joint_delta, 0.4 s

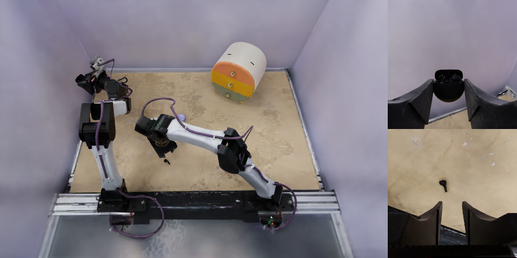R joints 66 135 124 -68 9 30, 203 125 82, 21 11 -97, 57 -82 3, 34. L joints 1 121 71 84 -66 34, 477 484 246, 31 93 21, 95 -31 -5, 49. Camera -166 9 950, 49 0 -87, 0 -100 0

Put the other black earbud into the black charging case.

R511533460578477478501 L500501482501488508457
